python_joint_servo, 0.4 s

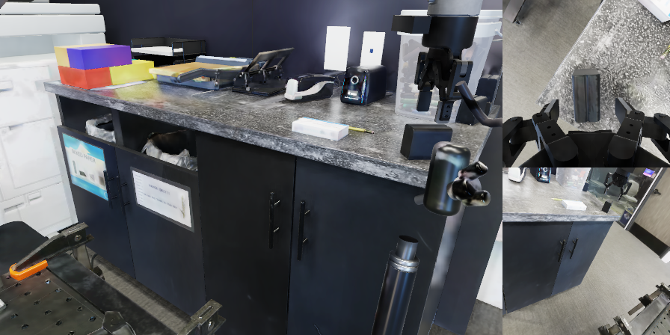R joints -204 -43 56 -104 -90 209, 782 -204 88, 1 0 -100, 80 59 1, 68. Camera 92 -319 248, 73 55 -40, 60 -80 0
arm.servo_j([-3.564, -0.744, 0.974, -1.807, -1.571, 3.655])
arm.gripper.move(0.068)

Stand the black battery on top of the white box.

arm.servo_j([-3.563, -0.707, 1.028, -1.894, -1.571, 3.639])
